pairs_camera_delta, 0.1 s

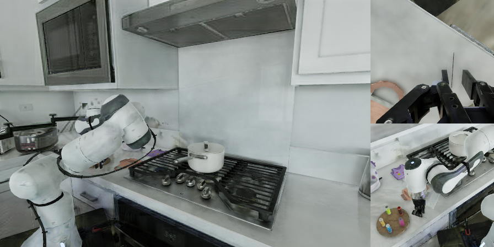R -516 256 1123, 1 99 16, -100 0 3, 23. Camera 465, -1 -99 -17

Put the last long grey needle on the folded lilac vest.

position x=-1 y=+10 z=+3 rotation rx=+0.1 ry=+0.0 rz=-0.3 grip=-1
